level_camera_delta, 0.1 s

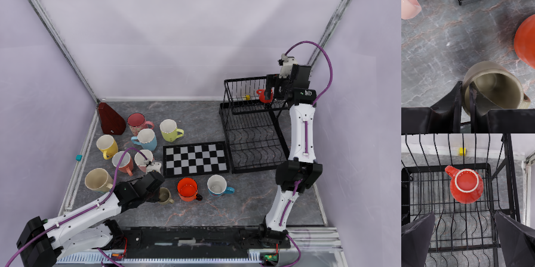R 319 677 636, -7 56 83, 100 0 8, 77. L -187 903 264, 14 86 49, 99 -7 -15, 9. Camera 981, 0 85 53, 100 0 0

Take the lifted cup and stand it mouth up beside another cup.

R502505500499501500499 L492513496498500506491
